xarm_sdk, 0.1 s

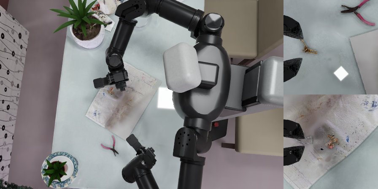R 361 -17 65, 0 0 -100, 42 -91 0, 15. L 162 338 67, 0 0 -100, -64 -77 0, 44. Camera 201 245 1535, 3 -16 -99, -98 -17 0
right.set_servo_cartesian([361.4, -17.1, 65.2, -180.0, 0.1, 24.6])
right.set_gripper_position(141)
left.set_servo_cartesian([162.1, 337.9, 66.8, 179.9, -0.1, -40.1])
left.set_gripper_position(409)

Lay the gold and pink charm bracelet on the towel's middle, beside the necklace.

right.set_servo_cartesian([372.7, -9.6, 78.0, -179.8, 0.1, 35.1])
right.set_gripper_position(456)
left.set_servo_cartesian([160.0, 337.2, 66.1, 179.8, 0.0, -40.1])
left.set_gripper_position(458)
